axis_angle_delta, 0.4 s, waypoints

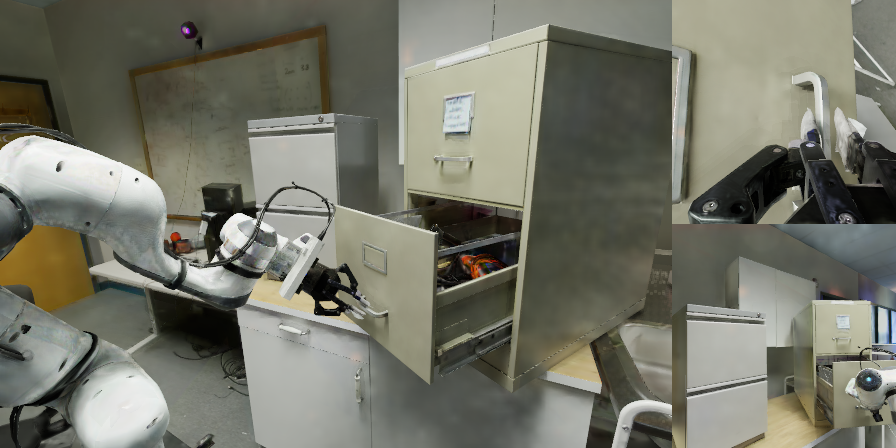R 426 -228 221, 37 -74 -56, -57 30 -77, 14. Camera -165 -553 590, 81 53 -24, 54 -84 -5

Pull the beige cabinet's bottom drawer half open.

position: -2.2 0.9 0.0; rotation: -0.11 0.77 -0.63 1.5; gripper: 0.0
